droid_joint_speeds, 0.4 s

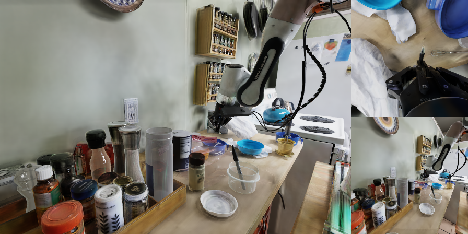R joints 17 15 -25 -140 -28 174 52, 566 -71 73, 33 -19 -92, 52 86 1, 10. Camera 106 730 330, 68 -71 -21, -72 -69 0

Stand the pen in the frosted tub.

[0.12, -0.65, 0.21, -0.17, 0.59, -0.85, -0.39, 1.00]
